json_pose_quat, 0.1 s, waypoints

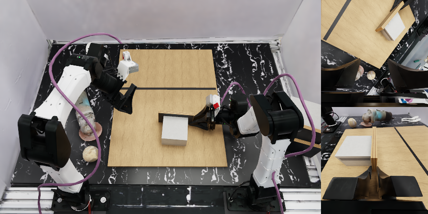R 303 -100 34, 9 99 -12, 100 -9 0, 13. L 300 160 168, 10 -59 -80, -74 -59 34, 90. Camera -185 28 953, 51 0 -86, 0 -100 0
{"right": {"position": [0.303, -0.100, 0.034], "rotation": [0.448, -0.554, -0.505, -0.487], "gripper": 0.013}, "left": {"position": [0.300, 0.160, 0.168], "rotation": [0.265, 0.874, -0.370, 0.168], "gripper": 0.090}}

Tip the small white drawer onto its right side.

{"right": {"position": [0.304, -0.100, 0.034], "rotation": [0.448, -0.556, -0.505, -0.486], "gripper": 0.000}, "left": {"position": [0.321, 0.132, 0.155], "rotation": [0.213, 0.812, -0.509, 0.191], "gripper": 0.089}}
